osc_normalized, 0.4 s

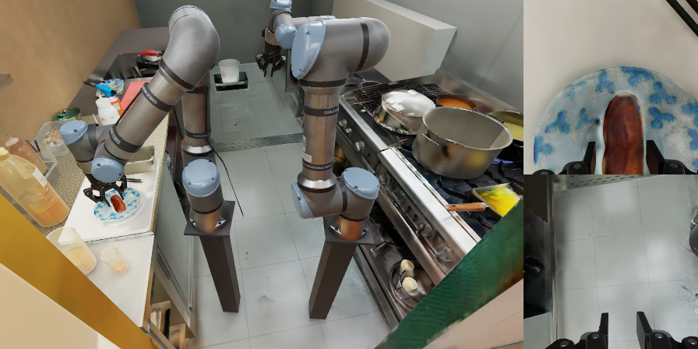R 602 67 306, 28 16 -95, 18 -98 -12, 28. L 14 607 65, -1 0 -100, 70 -71 -1, 47. Camera -593 0 800, 72 7 -69, 7 -100 -2

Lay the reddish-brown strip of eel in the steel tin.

[0.000, 0.000, 0.000, 0.000, 0.000, 0.000, 0.36, 0.006, 0.002, -0.027, 0.009, -0.011, -0.017, -0.09]
